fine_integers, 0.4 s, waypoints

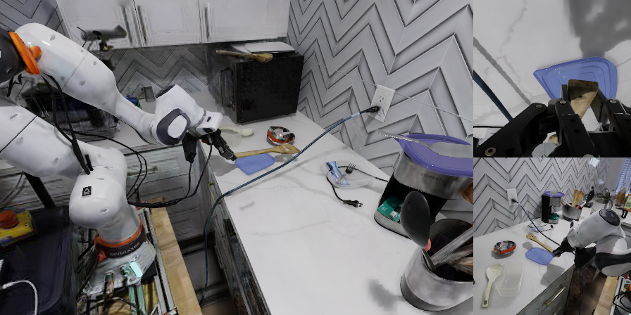R 417 110 75, 57 -9 -81, 17 98 1, 27. Camera 114 -558 577, 36 74 -57, 90 -44 -1
41682,10970,7549,2261,25132,-537,2659

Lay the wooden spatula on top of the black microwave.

47051,18000,24432,-1340,24475,636,0
